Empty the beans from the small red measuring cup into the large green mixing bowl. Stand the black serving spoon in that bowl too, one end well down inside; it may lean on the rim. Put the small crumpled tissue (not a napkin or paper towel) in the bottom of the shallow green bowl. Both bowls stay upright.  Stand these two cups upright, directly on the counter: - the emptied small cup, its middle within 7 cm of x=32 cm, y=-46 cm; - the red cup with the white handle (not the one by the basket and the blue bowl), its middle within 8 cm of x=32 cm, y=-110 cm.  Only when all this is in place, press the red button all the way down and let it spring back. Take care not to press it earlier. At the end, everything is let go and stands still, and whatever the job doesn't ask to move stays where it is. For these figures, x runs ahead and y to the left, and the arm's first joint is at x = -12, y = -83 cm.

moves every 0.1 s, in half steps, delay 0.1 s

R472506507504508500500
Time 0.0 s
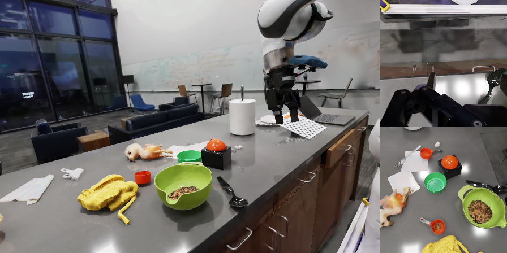C515 R577545392505596472420487442088e622456304

R441512514509518499500
R416518520511526498500
R421518517510522497500
R416520518510524497500
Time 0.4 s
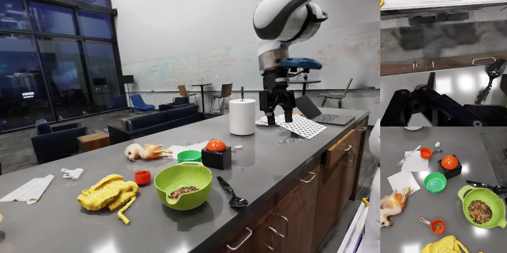C515 R571546394504597475416490447088e620455305

R411520522511526498500
R401518525513530499500
R419514521511524500500
R417514522509524499500
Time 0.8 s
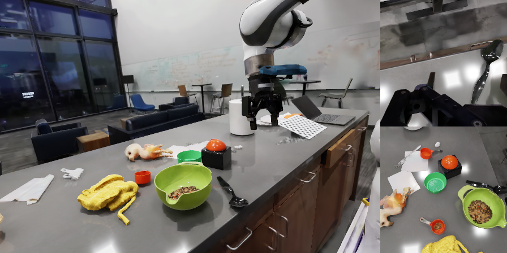C515 R560549396504598481410495457088e616453308

R411512526511526500500
R399512530513530499500
R414510525509524499500
R410512524509524499500
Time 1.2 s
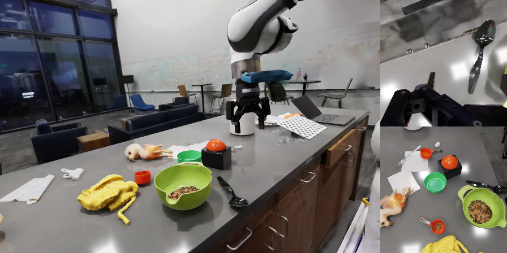C515 R549551399503599487405499468088e612452312

R407512527509528499500
R395514529511530500500
R412510524509524499500
R408512523509524499500
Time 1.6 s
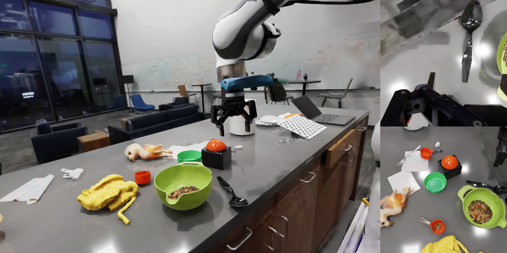C515 R537553401503600493402502479088e607451317

R405514526511528500500
R397514530513530500500
R415512526509524499500
R416514530510524497500
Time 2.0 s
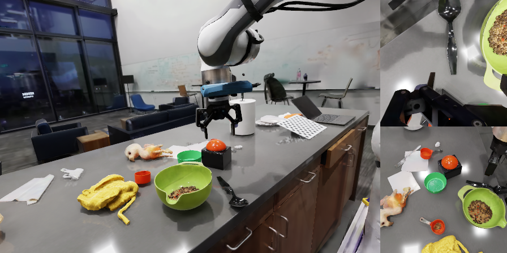C515 R525556403503600497400502492088e601450322

R412514535512526496500
R402516538515528495500
R418514531512522496500
R413514531512522496500
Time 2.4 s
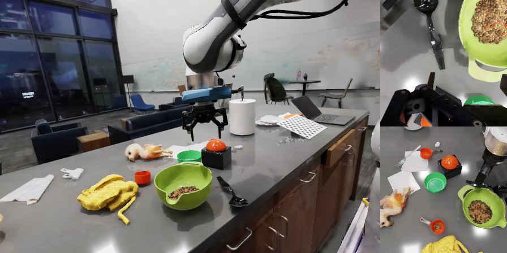C515 R514558406504600502400504504088e595450329

R408514534514524497500
R399514535516528497500
R414514530511522498500
R410516530511524498500
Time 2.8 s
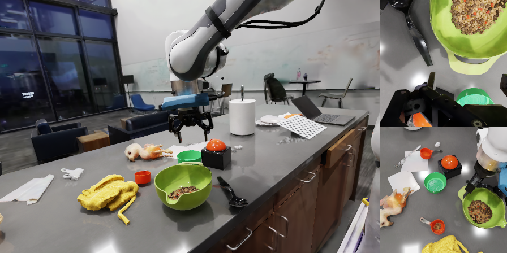C515 R503560409507599508401506516088e588451336

R406516533513526499500
R397516536514528497500
R412514529511522498500
R410516528512524496500
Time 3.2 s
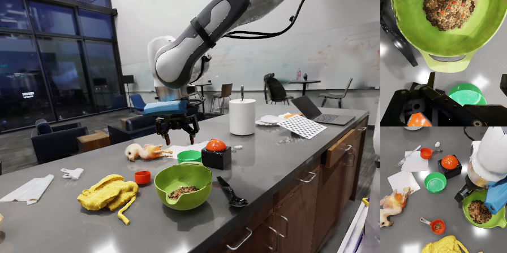C515 R491562412509599513404505528088e580454344

R412514529512526496500
R403514530513530494500
R420510525510524495500
R417512528511524493500
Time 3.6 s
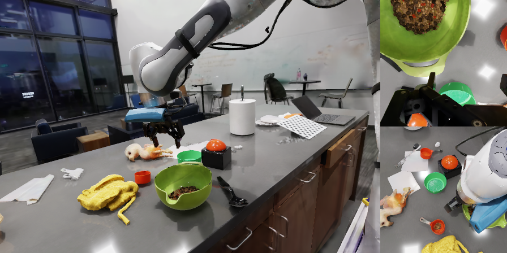C515 R479565414511598518408503540088e572459351

R413514533511526493500
R407512536513530494500
R418512531513524494500
R424512531511522493500
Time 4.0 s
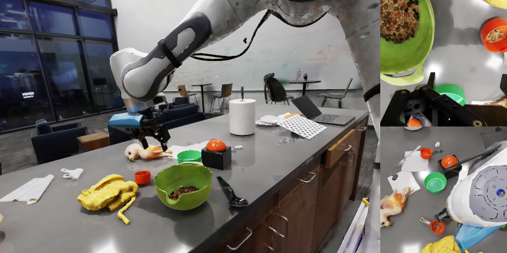C515 R468567417515597521414502550088e563466356

R434510528510520495500
R440506529510520495500
R449502528510516495500
R457500524510514497500
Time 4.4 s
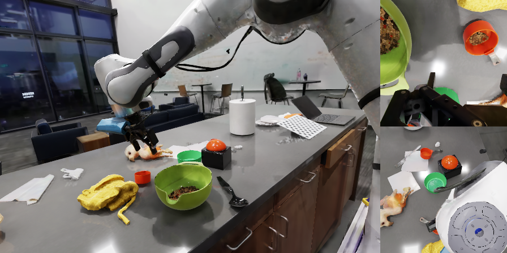C515 R459570419518596523418502558088e554473359

R464498521508512497500
R470496518508510497500
R472496517508510497500
R475496516508508497500
